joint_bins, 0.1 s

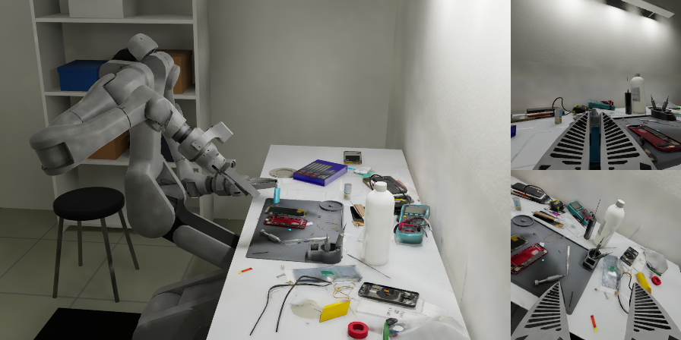R joints -139 -61 64 -166 115 -63 -56, 361 -272 205, 74 0 -67, 31 -89 33, 119. L joints 102 52 52 -89 -9 -61 41, 397 151 71, 93 -33 18, -34 -94 1, 16. Camera 524 -1771 824, -9 93 -34, 100 10 0

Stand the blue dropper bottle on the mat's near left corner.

128 128 128 128 128 128 128 253 127 126 128 130 130 127 128 77
